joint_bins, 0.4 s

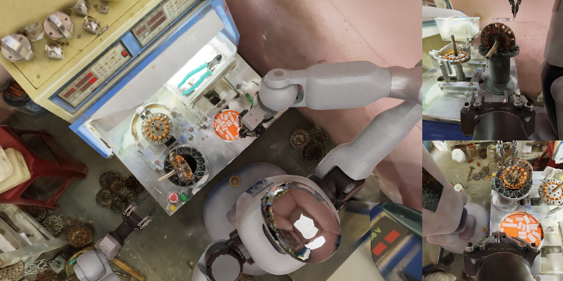R joints -80 -45 77 124 80 -38 -58, 267 -58 264, -6 34 -94, 99 15 -1, 4. L joints 138 -22 -91 -103 -56 -13 74, 271 318 108, 24 -87 -43, -97 -26 0, 45. Camera 189 106 1344, 11 -7 -99, -57 -82 -1

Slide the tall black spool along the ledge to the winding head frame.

148 112 119 119 143 137 119 0 137 174 171 132 118 82 92 111
